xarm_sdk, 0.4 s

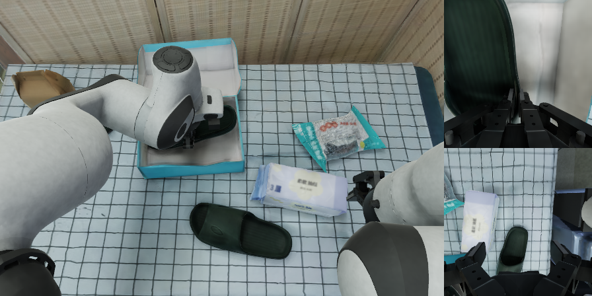R 327 -250 304, -2 1 -100, -100 0 2, 85. L 590 70 89, -1 1 -100, -100 -7 0, 6. Camera 254 -18 849, 37 0 -93, 0 -100 0
right.set_servo_cartesian([327.2, -250.3, 303.7, 179.1, 0.4, -90.1])
right.set_gripper_position(850)
left.set_servo_cartesian([590.4, 70.4, 88.6, 179.8, 0.7, -86.0])
left.set_gripper_position(57)

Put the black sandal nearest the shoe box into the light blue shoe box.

left.set_servo_cartesian([593.7, 66.7, 67.2, 179.7, 7.8, -86.1])
left.set_gripper_position(2)
